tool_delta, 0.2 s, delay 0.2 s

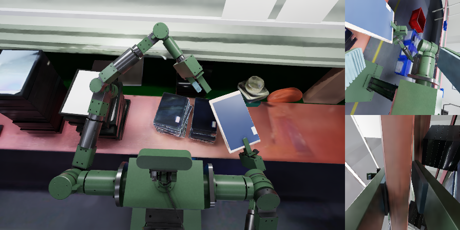R 390 941 339, -34 -44 83, -12 90 42, 18. L 142 681 478, 62 57 -53, 25 -79 -56, 86. Camera 1176, 2 89 46, 100 -2 0

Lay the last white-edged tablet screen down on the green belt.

R432425534527466505482 L500500500500500500499
